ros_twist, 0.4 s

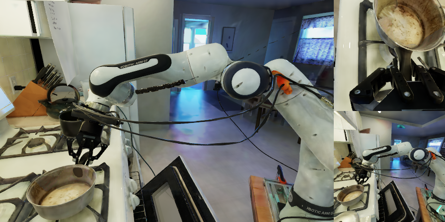R 736 213 50, -7 60 -80, 84 46 28, 24. Camera 321 619 441, 28 -90 -34, -95 -31 3

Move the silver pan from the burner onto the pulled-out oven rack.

twist: {linear: {x: -0.019, y: -0.024, z: 0.078}, angular: {x: 0.00, y: 0.00, z: 0.00}}
gripper: {position: 0.000}
